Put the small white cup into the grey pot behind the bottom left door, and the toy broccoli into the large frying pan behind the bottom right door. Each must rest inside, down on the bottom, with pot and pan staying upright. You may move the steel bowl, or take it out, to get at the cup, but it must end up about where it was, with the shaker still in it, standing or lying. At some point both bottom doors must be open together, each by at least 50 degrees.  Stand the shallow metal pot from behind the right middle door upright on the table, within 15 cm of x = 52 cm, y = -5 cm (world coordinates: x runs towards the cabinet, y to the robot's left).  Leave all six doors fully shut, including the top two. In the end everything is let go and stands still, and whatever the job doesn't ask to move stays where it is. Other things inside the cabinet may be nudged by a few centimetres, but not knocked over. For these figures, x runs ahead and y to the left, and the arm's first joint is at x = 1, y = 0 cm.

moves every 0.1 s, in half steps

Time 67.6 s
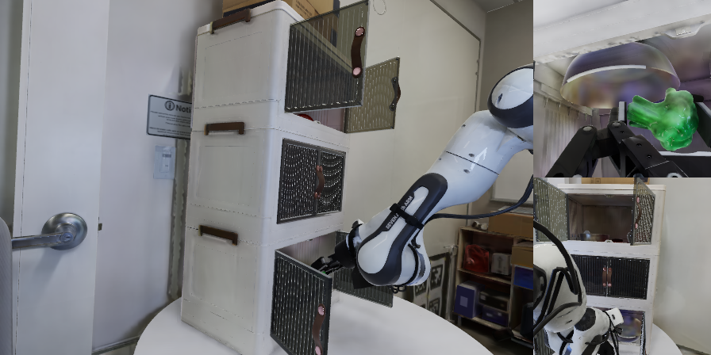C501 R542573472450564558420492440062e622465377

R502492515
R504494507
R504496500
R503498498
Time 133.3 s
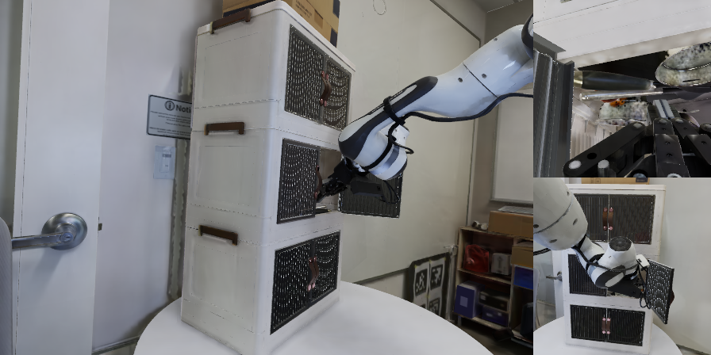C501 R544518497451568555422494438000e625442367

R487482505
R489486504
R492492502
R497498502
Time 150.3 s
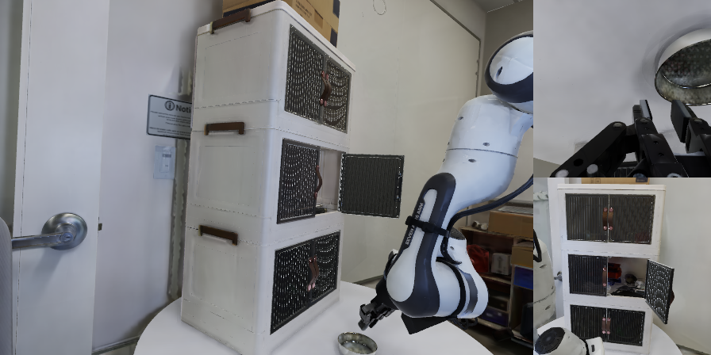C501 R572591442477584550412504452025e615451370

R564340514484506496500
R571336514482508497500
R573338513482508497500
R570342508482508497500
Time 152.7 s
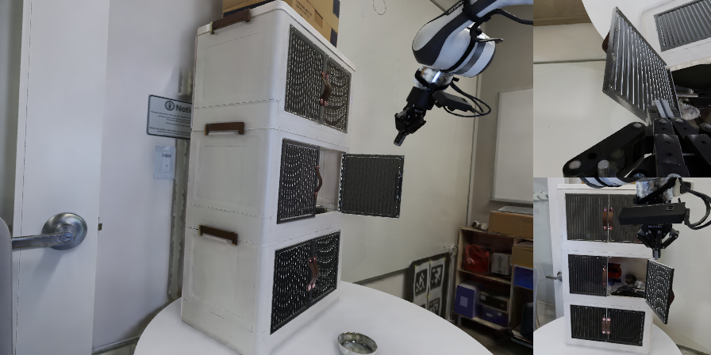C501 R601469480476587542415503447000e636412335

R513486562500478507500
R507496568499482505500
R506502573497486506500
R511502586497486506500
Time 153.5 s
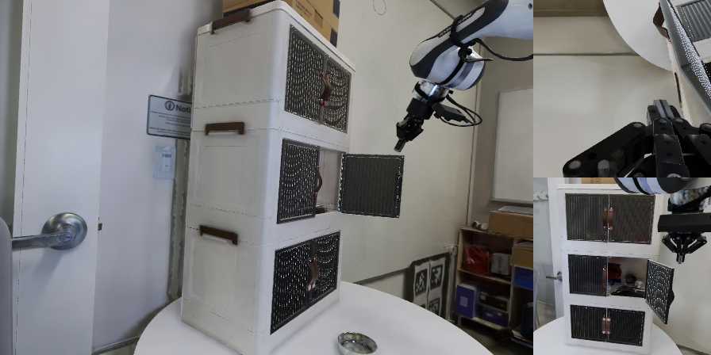C501 R609474498475588540418502443000e637423353

R492556502500490507500
R487558482502492508500
R486544473502492508500
R479528440501490506500
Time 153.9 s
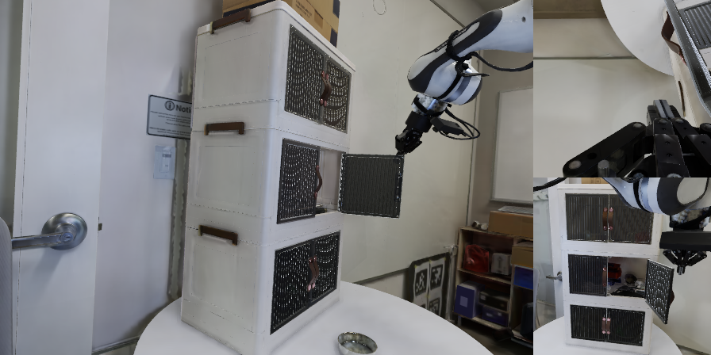C501 R609484499474588540418502443000e637424354

R473508411501490506500
R474494409501490506500
R465486393502488508500
R459488383504488507500
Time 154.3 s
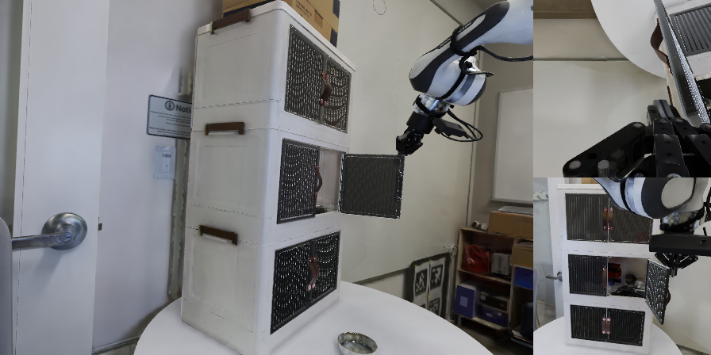C501 R606484491472587540419501441000e637419348

R455494380504486507500
R445498379504486507500
R437500382504486507500
R436500387504486507500
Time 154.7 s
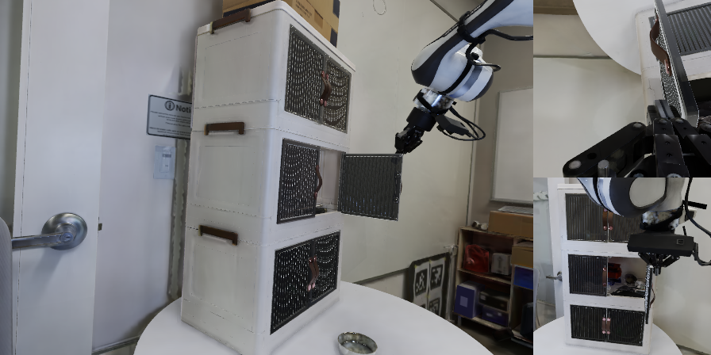C501 R599484479469586540421500438000e637413338

R427500397506488506500
R423498404506488506500
R422498411506488506500
R416498420504488507500
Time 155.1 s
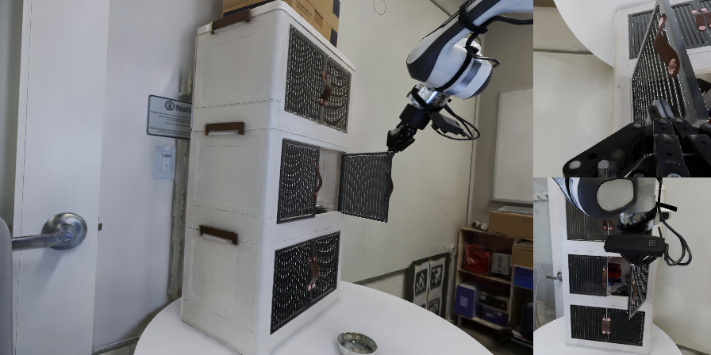C501 R587484469465584541424500435000e635410330

R413498431504488507500
R413498440504490507500
R409498452504490507500
R405498461504492507500
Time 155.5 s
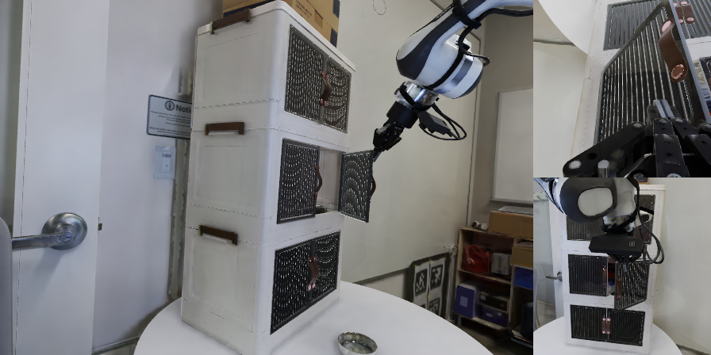C501 R575484464462583541427501431000e633409328

R406498470504494507500
R403498485502494508500
R401502498501492506500
R416504508501494506500
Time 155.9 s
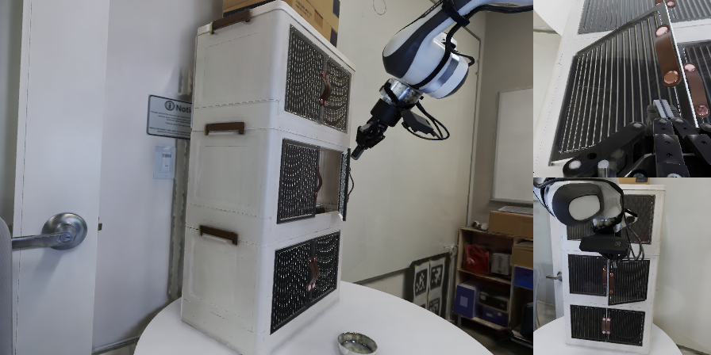C501 R561483461459581541429500429000e631410328

R422504521503494505500
R431502529502494503500
R437502530502494503500
R441500530502494503500
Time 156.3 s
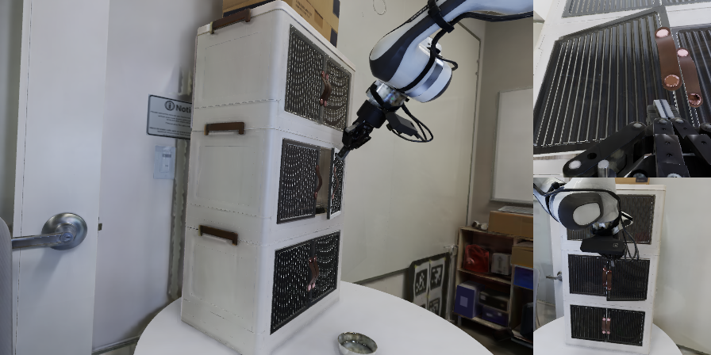C501 R553484463456580541431500428000e629412333

R448498526502494503500
R458498520
R465498519
R468498517
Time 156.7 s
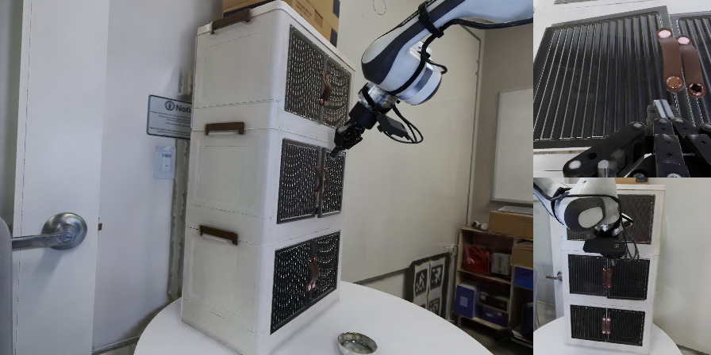C501 R548484466455579541432500427000e627414337

R470496516
R471498515
R471498515
R475498512
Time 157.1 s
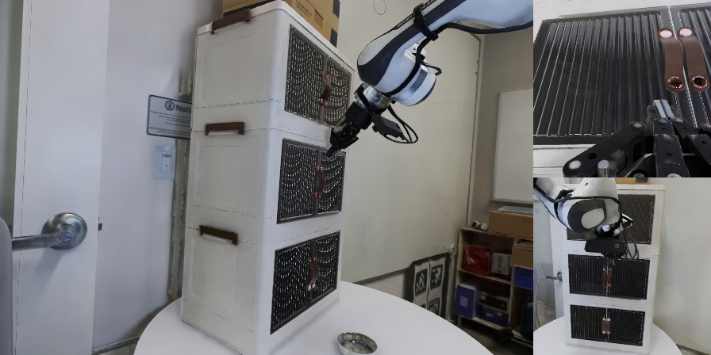C501 R546484468455579542432500427000e626415339

R479498508
R482498506
R482498506
R482498506
R482498506
R482498506
R482498506
R482498506
R482498506
R482498506
R482498506
R482498506
R482498506
R505490488
R528480472
R548472455
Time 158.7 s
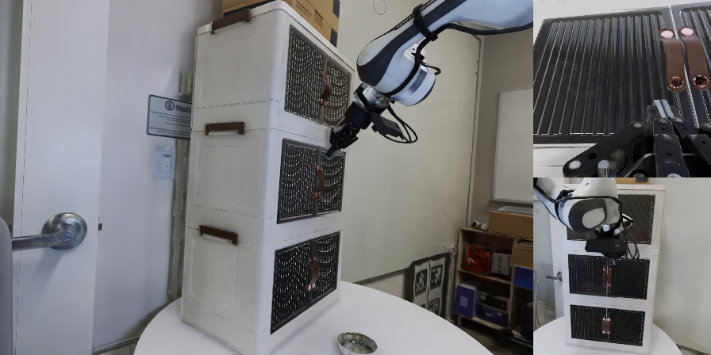C501 R546484468456579542432500427000e627415338

R565466441498498501527
R575466426498496501527
R574470417497494499540
R570474414497494499535
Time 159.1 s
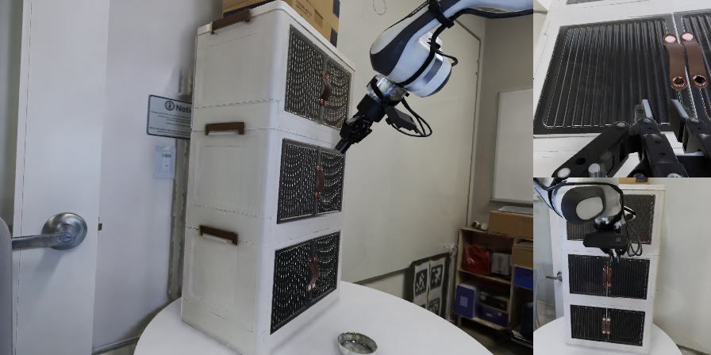C501 R554478465455578543431500428026e630412332

R565480418497494499540
R558486424497494499537
R550490431497494499527
R538496443497494499518
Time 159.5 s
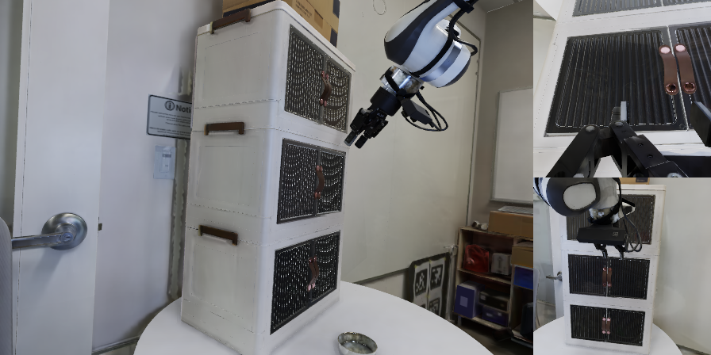C501 R561475459456579543430500428064e632409325

R532498448497494499529
R530498452497492499520
R528498453497492499520
R529496455498494501510
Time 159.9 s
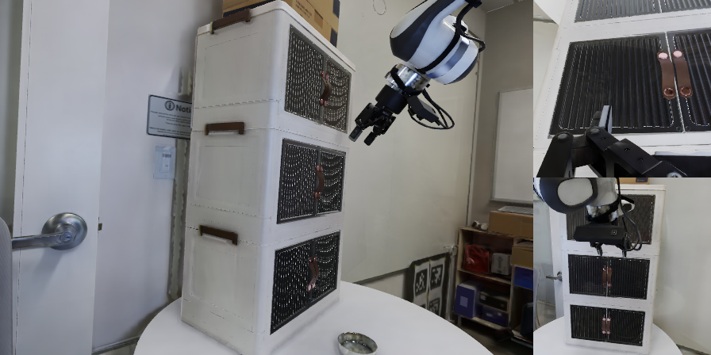C501 R563475457456579543431500428088e633408322

R529494455498494501500
R529494455498494501500
R526496457498494501500
R521498460498494501500
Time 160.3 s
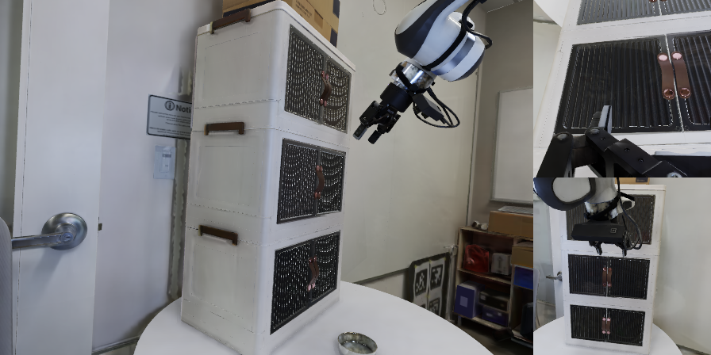C501 R565474455456579543430500428088e634407319

R515500463497492499500
R514502464497492499500
R513502467498492501500
R512500472
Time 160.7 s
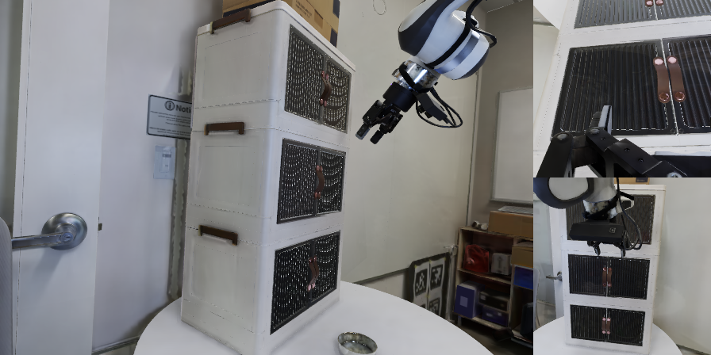C501 R567474453455579541432499427088e634406318

R508500479
R504500486
R497500495
R497500502
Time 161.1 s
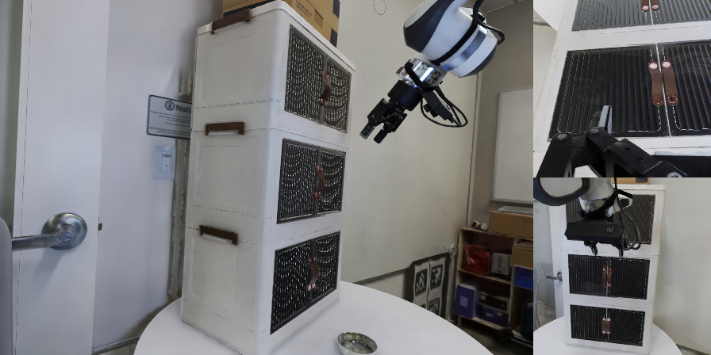C501 R568474450454579541433499426088e635406315

R496502505
R498502508
R498502508
R498500508
R497500506
R497500506
R497500506
R497500506
R497500506
R497500506
